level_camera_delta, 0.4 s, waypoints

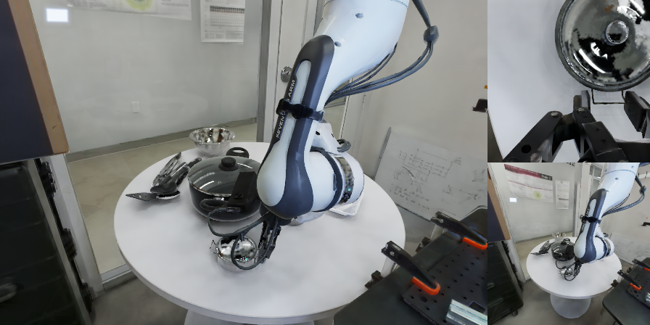R 56 482 489, -20 98 3, 18 0 98, 36. Camera 518, 1 45 89, 100 -3 0

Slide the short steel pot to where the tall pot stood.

R499503501500500501464
